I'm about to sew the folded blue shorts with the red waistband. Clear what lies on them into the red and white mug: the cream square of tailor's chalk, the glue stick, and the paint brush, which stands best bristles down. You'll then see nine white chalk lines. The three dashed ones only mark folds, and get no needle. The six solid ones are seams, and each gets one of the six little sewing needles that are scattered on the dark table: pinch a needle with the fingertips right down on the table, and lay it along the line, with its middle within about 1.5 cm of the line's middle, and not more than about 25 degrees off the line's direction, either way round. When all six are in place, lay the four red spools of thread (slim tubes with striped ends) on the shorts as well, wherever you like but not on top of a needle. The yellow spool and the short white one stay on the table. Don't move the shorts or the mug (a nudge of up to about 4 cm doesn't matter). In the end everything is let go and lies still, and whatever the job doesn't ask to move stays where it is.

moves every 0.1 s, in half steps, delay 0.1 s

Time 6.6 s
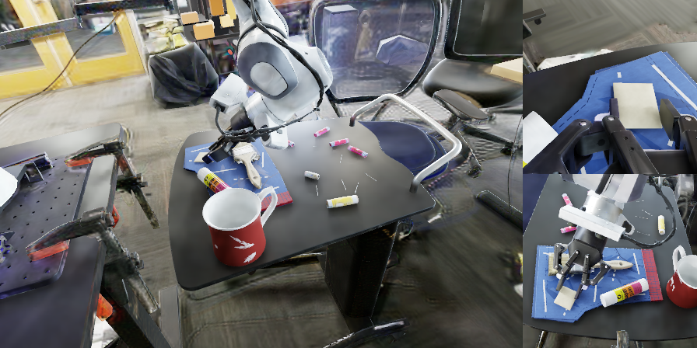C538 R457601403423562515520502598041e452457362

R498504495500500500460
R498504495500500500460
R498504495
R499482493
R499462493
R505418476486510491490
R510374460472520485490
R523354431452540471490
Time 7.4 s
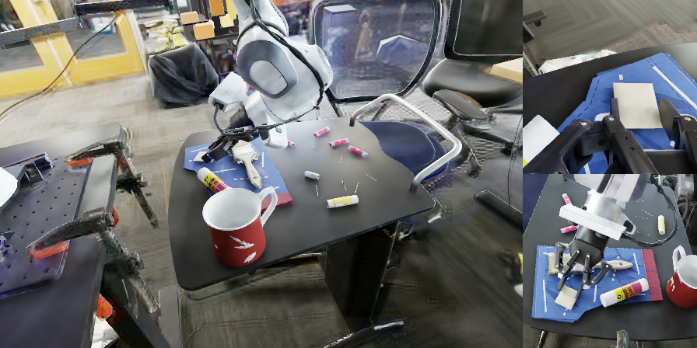C538 R457599401424563515523505597041e451453362

R530352406437554460490
R528366387432566451490
R519380379431574448490
R518396367439580447490
R517408358443586447490
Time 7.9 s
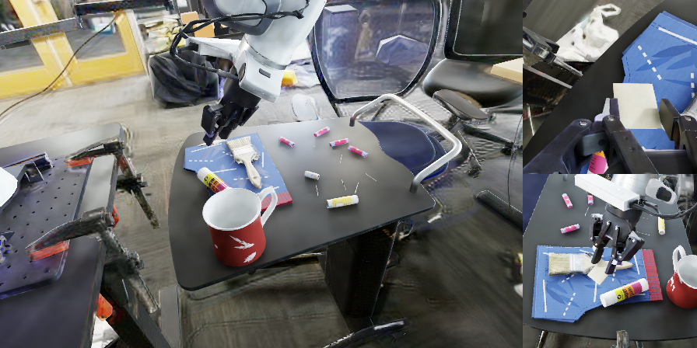C538 R467579384446584510561530573041e435428357

R525422346454586448490
R530432340462586449490
R531444342474580452490
R532454350481574456490
R528464372487562461490
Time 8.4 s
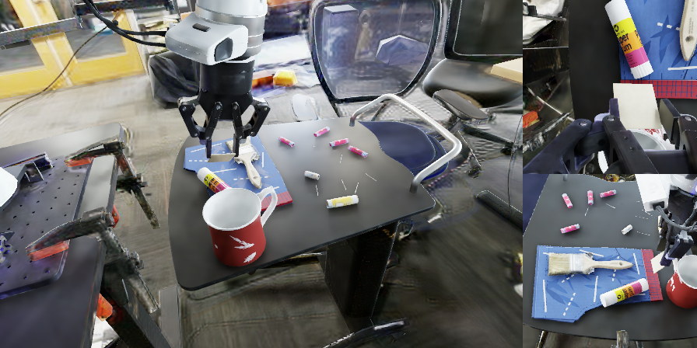C538 R477570353480598502596519520041e419412348

R526474393492552465490
R519490431497536474490
R512504459499524482490
R508504484501512489490
R505502498501506494490
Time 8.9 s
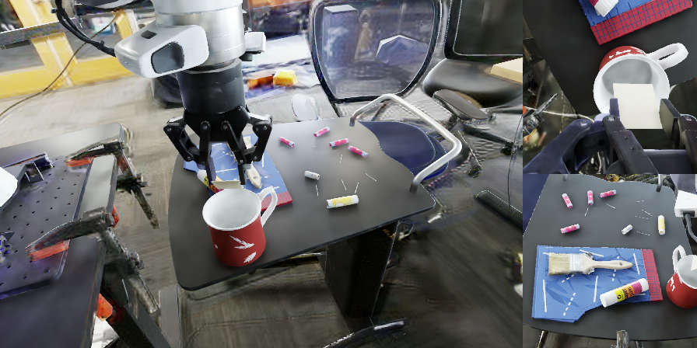C538 R481568334497600499599503490041e416410342

R505500504
R504498506
R504498506
R506496507
R502498505
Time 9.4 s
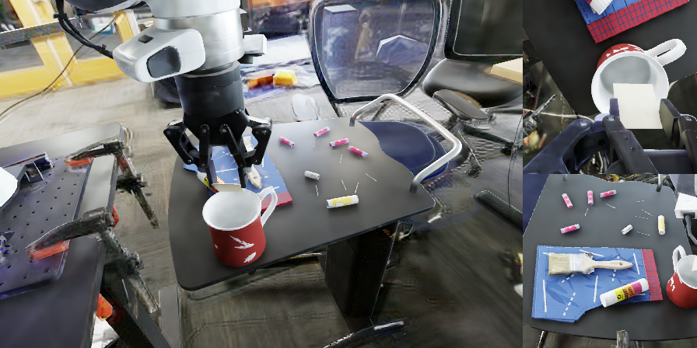C538 R481569334498600499599502488041e417410342

hold
hold
hold
hold
hold
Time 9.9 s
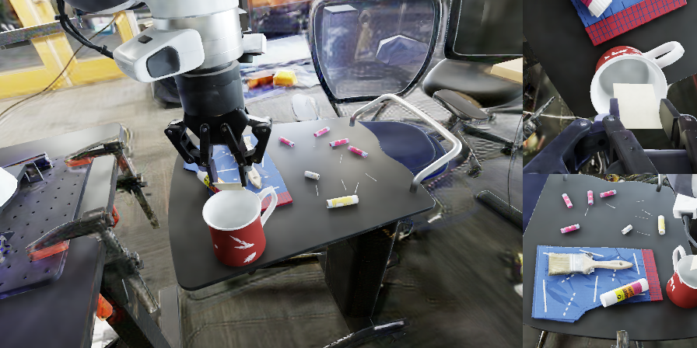C538 R481569335499600499599501488041e417410342

hold
hold
hold
hold
hold
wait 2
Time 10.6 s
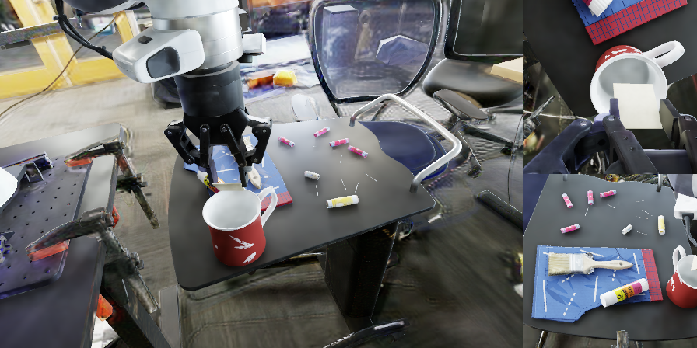C538 R481569334499600500599501489041e417410342

hold
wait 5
R500520500
R500540500
R501568498
R502594492
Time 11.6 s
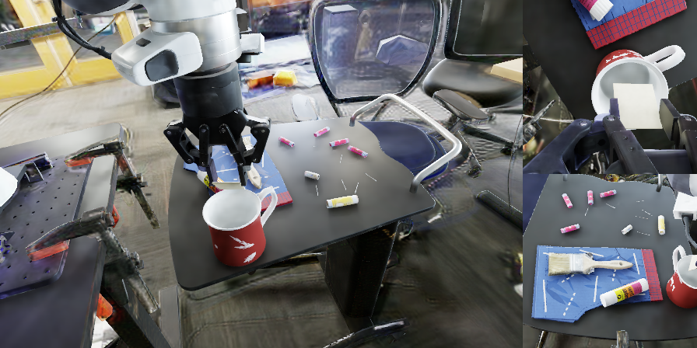C538 R481570336500600502599500488041e418411342

R504600491
R510598492
R516584494
R517570497
R516550499
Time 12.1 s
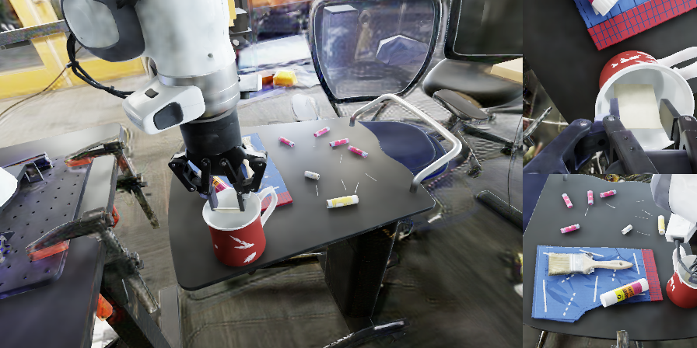C538 R479583335500600501599500489041e429418344

R516536499
R515524500
R513518500
R513516501
R511516501
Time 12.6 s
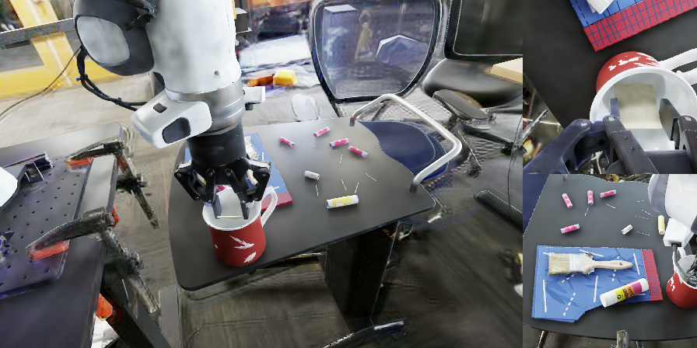C538 R480586335499600500599501489041e433421344

R509516500
R505514498
R503508499
hold
hold
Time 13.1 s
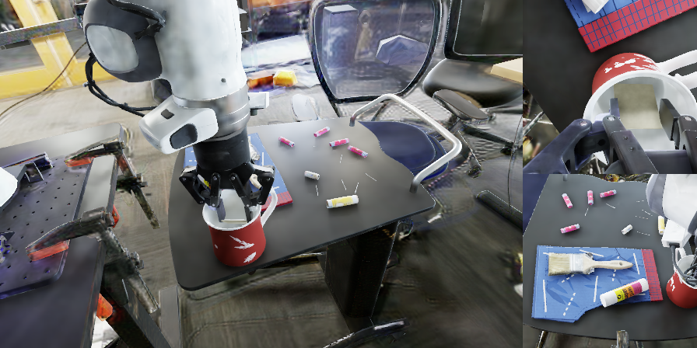C538 R481588335499600500599501489041e435423344

R500496500
R500496500
R499496502
R499496502
R499496502
R499496502
R499496502
R499496502
R499496502
R499496502
R497496501
R497496501
R496498500
R496498500
R494500499
R494500499
R496500500
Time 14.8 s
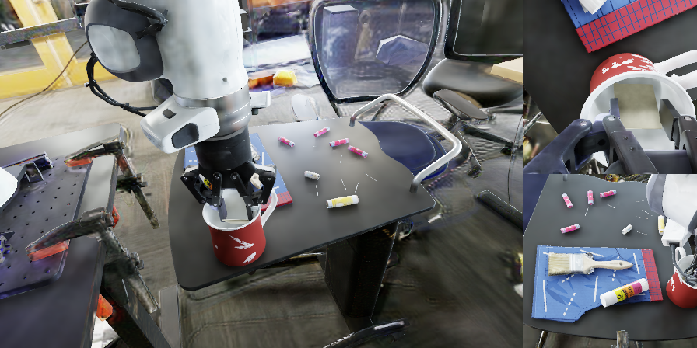C538 R482588335500600500599500489041e435423344

hold
hold
hold
R498498499500500500514
R498498499500500500507
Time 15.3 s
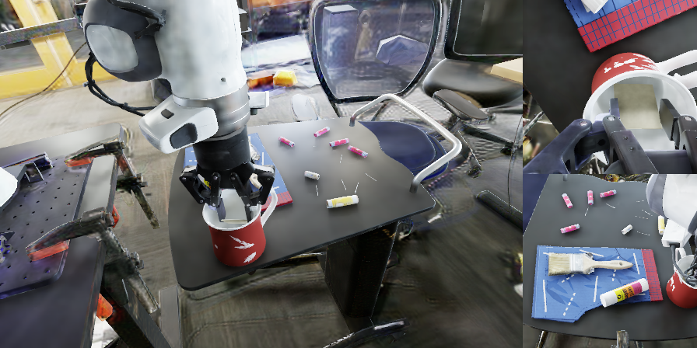C538 R481588335499600500599501489041e435422344

R496498498500500500507
R496498498
R496474498
R498450499
R492406516505488503500
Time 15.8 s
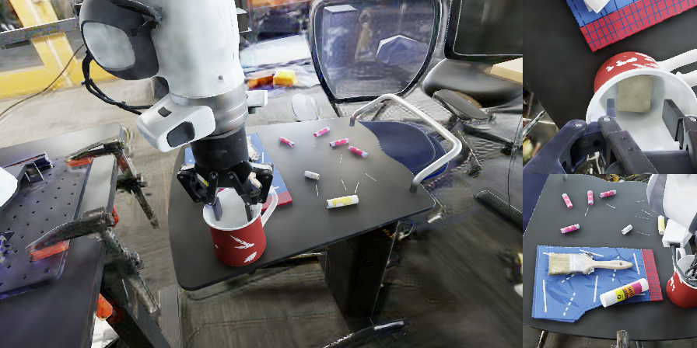C538 R481587334500600500599500489047e433421344

R487368538510478507500
R466396592528450515500
R444438639545426523500
R436496651553410523500
R455524607542430515500
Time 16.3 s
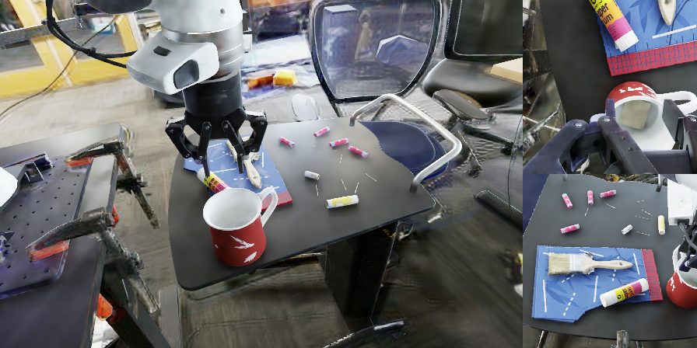C538 R476571348490599513598507517047e419411342

R467554599545426512500
R483588574540438510500
R494618561538446509500
R506624536525464507500
R512618517517478506500
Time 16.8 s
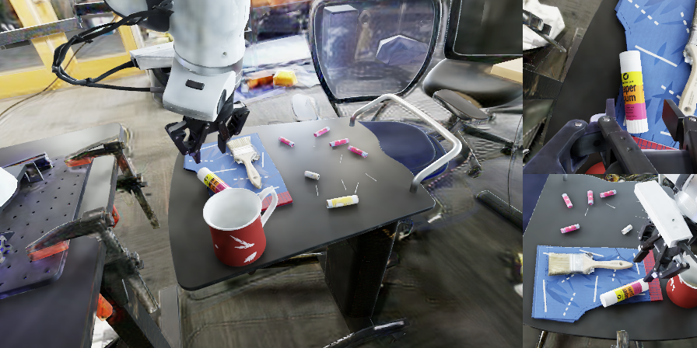C538 R467578366475592531582502558047e426415343

R516586508511490505500
R518556504505496503500
R518532504
R516518503
R514514502
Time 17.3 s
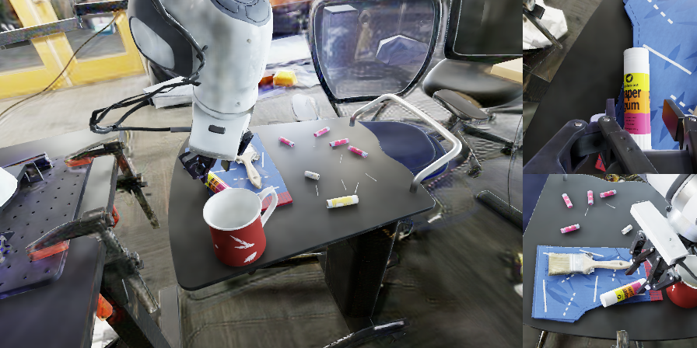C538 R468589368471589534577500564047e437425344

R511516501
R507516499
R505516498
R503512499
R503506499
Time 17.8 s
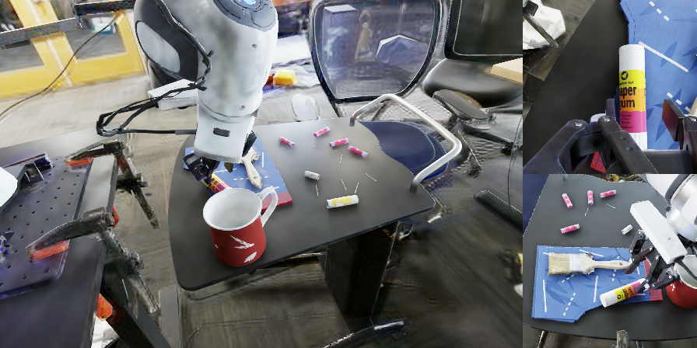C538 R469590368471589535577500563047e439426344

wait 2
R500496500
R498496499
R498496499
R498496499
R498496499
R498496499
R498496499
R498496499
R498496499
R498496499
R496496498
R496498498
R496498498
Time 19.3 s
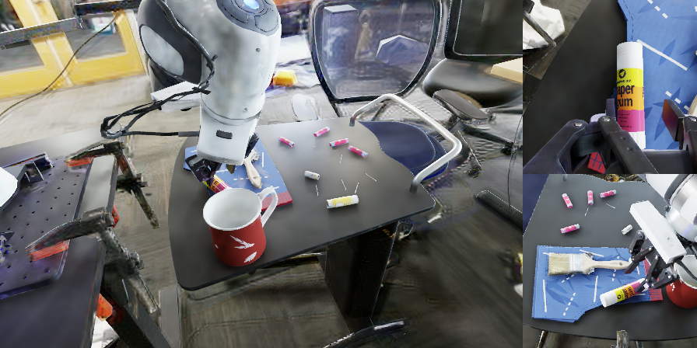C538 R470591368471589535577500563047e440427344

R496498498
hold
hold
hold
hold
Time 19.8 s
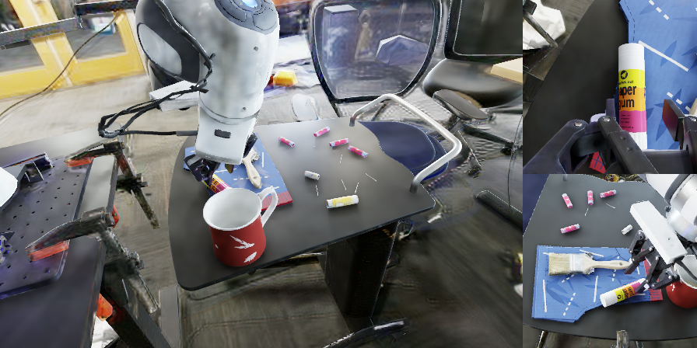C538 R469591368471589535577500563047e439426344

hold
R500518500
R500536500
R500550500
R499560502
R503562503
R511558505
R515546507
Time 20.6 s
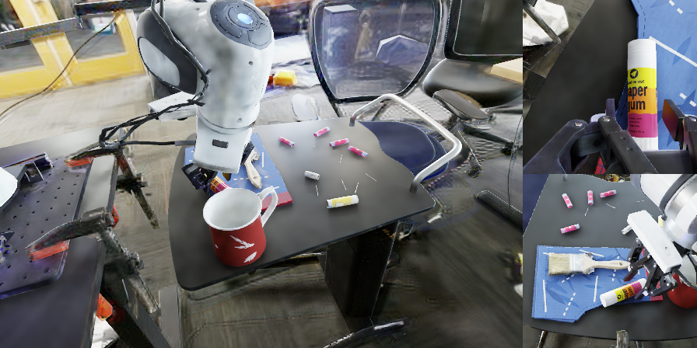C538 R467596367471590533576501565047e442429344

R517534506
R517524506
R515520507
R513518506
R513518506
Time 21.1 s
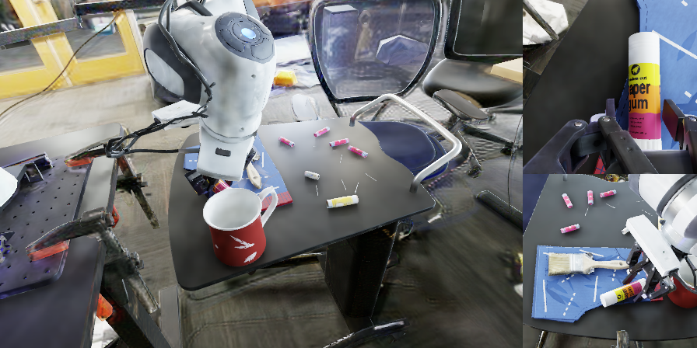C538 R467599367470590533576501565047e444432344

R511516505
R508512502
R504508502
hold
hold
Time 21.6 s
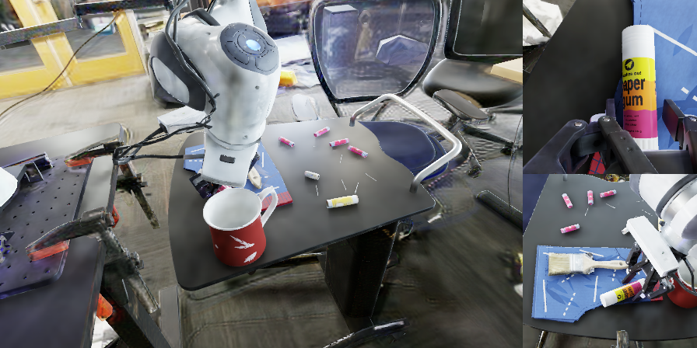C538 R469601368471589535577500563047e446434344

R499496502
R498496499
R498496499
R498496499
R498496499
R498496499
R498496499
R498496499
R498496499
R498496499
R498496499
R498496499
R498496499
R496496498
R496498498
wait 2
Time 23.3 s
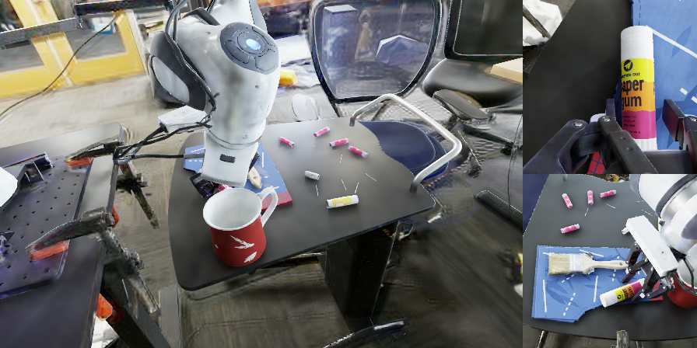C538 R469601368471589535577500563047e446434344

hold
R500500500500500500460
R500502500500500500460
R500502500500500500460
R500502500500500500464
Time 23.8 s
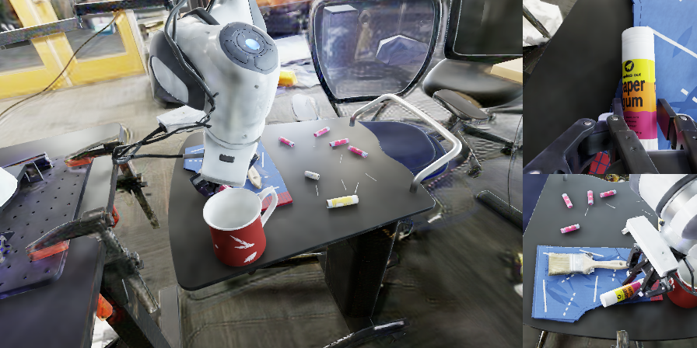C538 R469601368471589535577500563033e446434344

R500502500500500500470
R500502500500500500470
R500502500500500500470
hold
R500480500
R501458498
R503410488484504497490
R506366478468508494490
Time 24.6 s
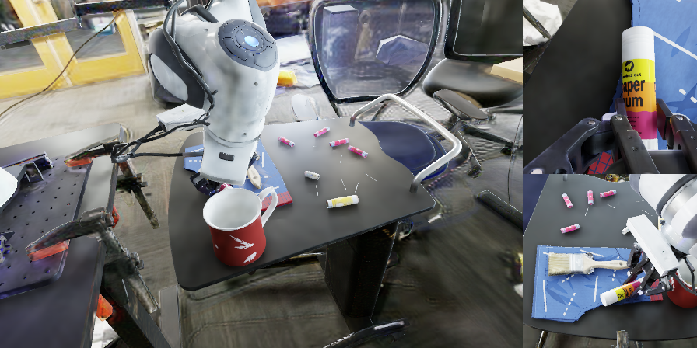C538 R469599368472590534577500563030e444432344

R504350467445512490490
R499374479452512489490
R493390477447514486490
R489424475457514489490
R496434461449518485490
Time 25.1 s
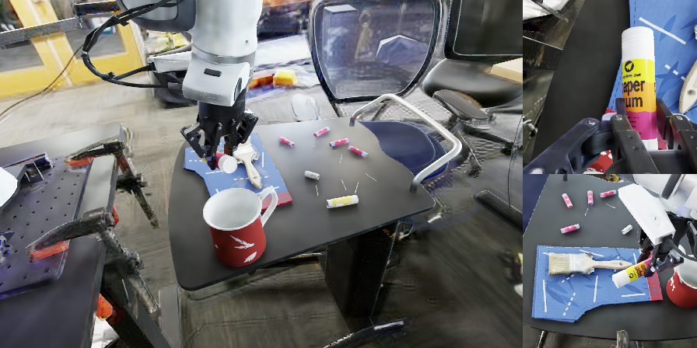C538 R472579363479597510580512558030e425417350

R502448463457516484490
R505444460451518482490
R506450468457516482490
R508444460449518476490
R508454464458516481490
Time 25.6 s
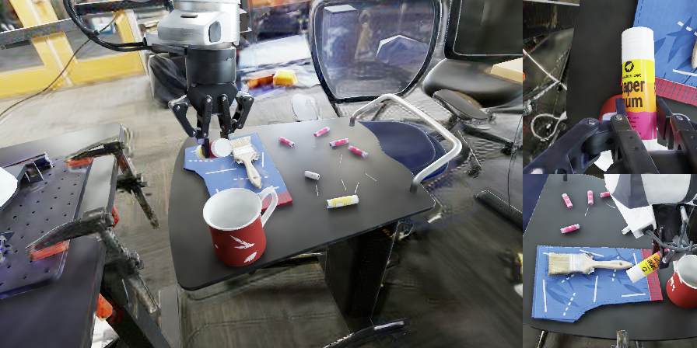C538 R473569357489598482586519547030e413411353

R513442449446518475490
R521438430434522467490
R531432413422524459490
R546438405416522452490
R557446396416518448490
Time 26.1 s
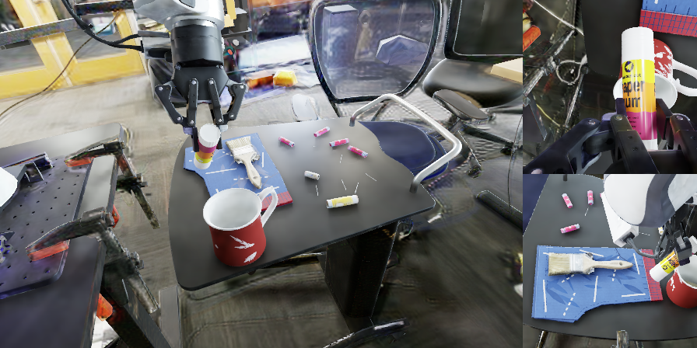C538 R473560346500586448593519531030e407409355

R563464402422514450490
R565476407427510453490
R562492427441504461490
R558502446453500467490
R553500467469498477490
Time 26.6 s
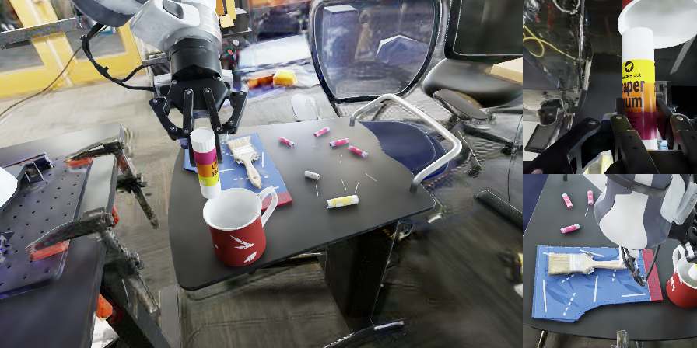C538 R476557331510559420598506517030e408416370

R546492482477498483490e501548564
R541488493486496487490e496530542
R537486497490496489490
R531486499493498490490
R529488500495500491490
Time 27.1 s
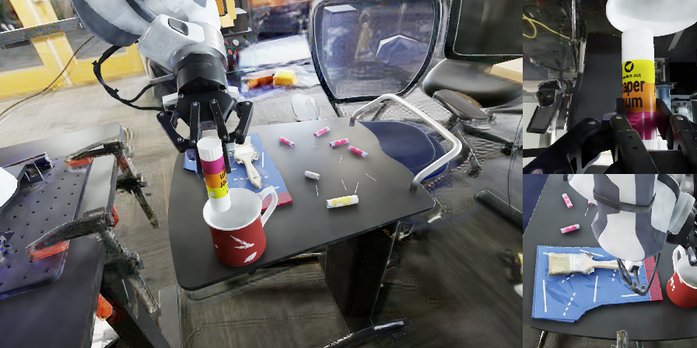C538 R479558328513551415599503517030e408422379

R525490498494500493490
R517494497495500496490
R508496497
hold
hold
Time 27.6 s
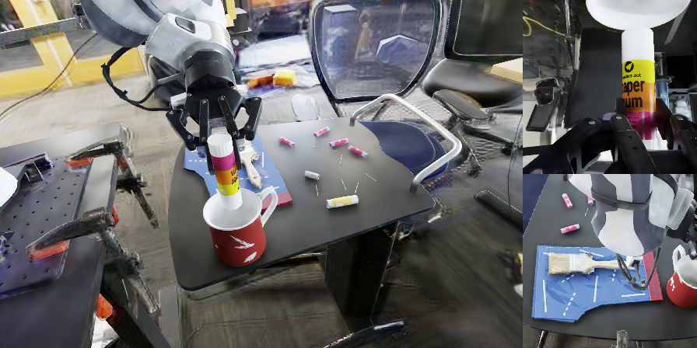C538 R482557328515549414599500517030e409424381

R496496500
R496496500
R496498498
R497498501
hold
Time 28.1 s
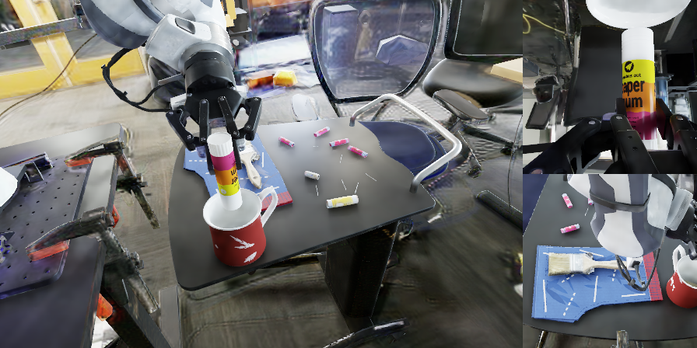C538 R482557328515548414599500517030e409425382

R497524501
R497548501
R497582501
R500612500e530600578
R503620497e529614584
R509618495
R511600496
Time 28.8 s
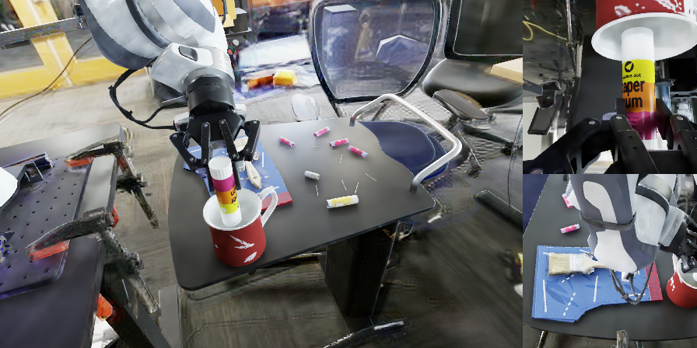C538 R481568328514549414599500516030e411433389

R511584496
R508560497e511562534
R505540498e505542522
R504528500
R504518502
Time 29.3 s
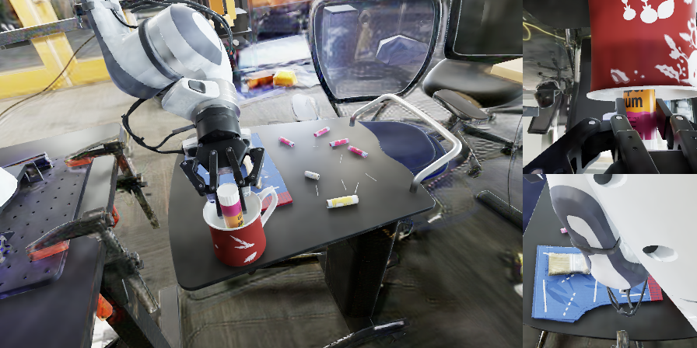C538 R482578327515547413599498516030e413445396

R501514503503496503490
R501514503503496503490
R500510500
R499508497
R500504496
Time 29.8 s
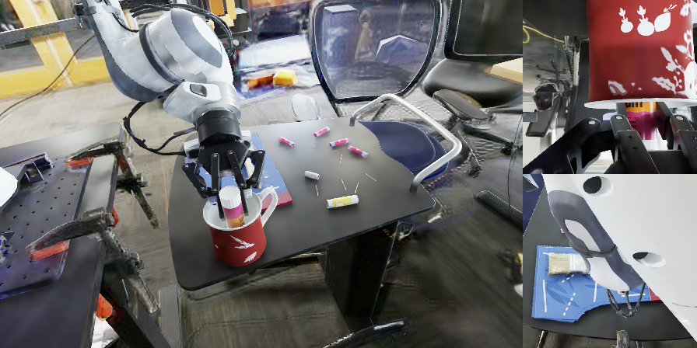C538 R482580328516548414599499517030e412447397

hold
hold
hold
hold
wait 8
R497498501502502501514
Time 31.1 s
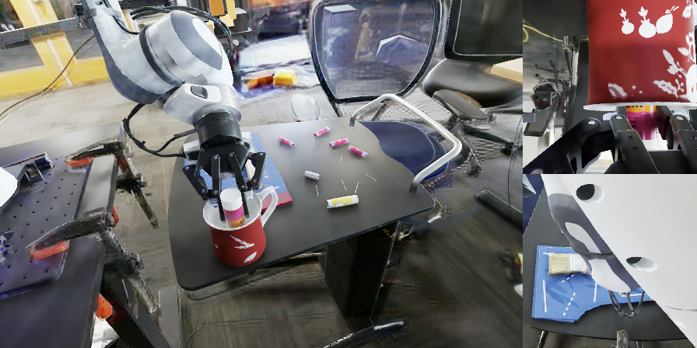C538 R482581328516548414598499518030e412448398

R497498501502502501510
R497496501502500501510
R497496501e484506510
R494482517e472494509
R493466534
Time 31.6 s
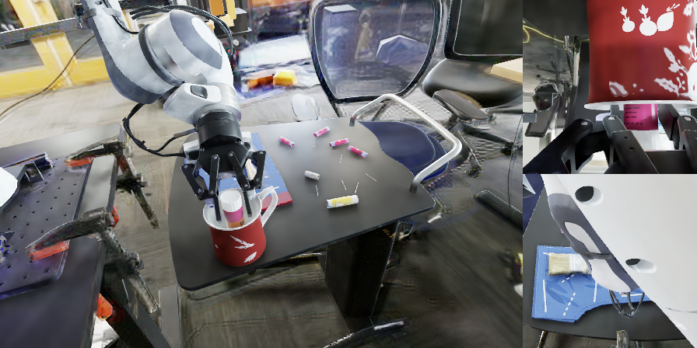C538 R482580327515548414599499517041e411447398

R489438572502498501500
R480412601505500503500
R481424621533502511500
R485444632560502519500
R490470621580502526500
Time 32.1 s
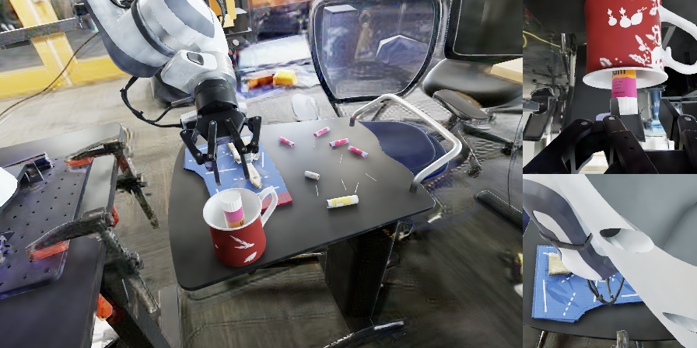C538 R482571343517554418598499520041e404438395

R494486608593502528500
R498500600597502528500
R498508600598502526500
R499514603597500523500
R499516601592498521500
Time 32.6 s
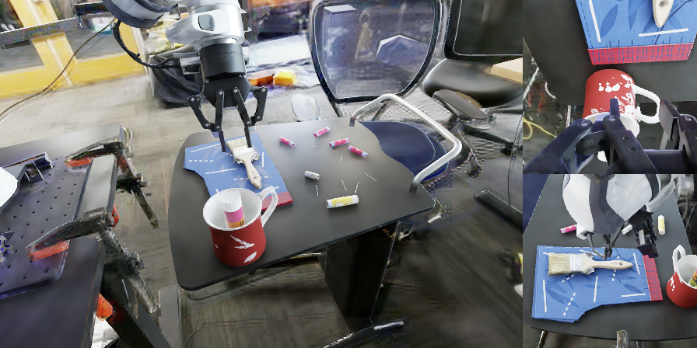C538 R482572364504591460598504520041e411419372

R502508572567496513500
R504510563559496510500
R503508550545496508500
R501516560552496511500
R505512551542496509500
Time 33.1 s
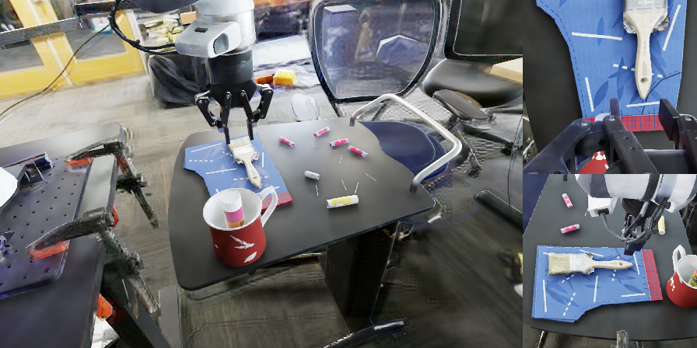C538 R481575376495600503597504523041e422416355

R512528559553498509500
R517528550541498506500
R517548563555498510500
R520574562557498511500
R518594566560498513500
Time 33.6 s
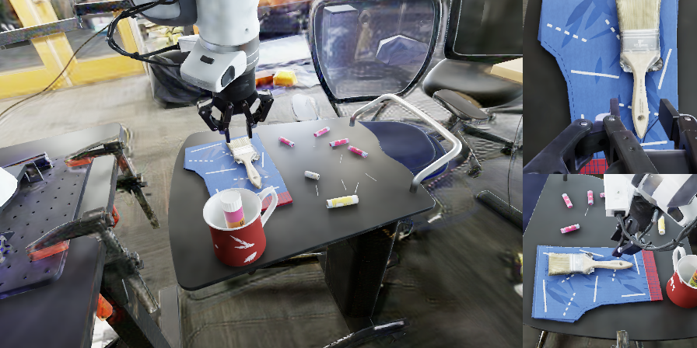C538 R480579383490595531597502526041e431420344

R522594552550500512500
R524586544537502511500
R523556541525504507500e562576467
R520528542518504504500
R518506542513502501500
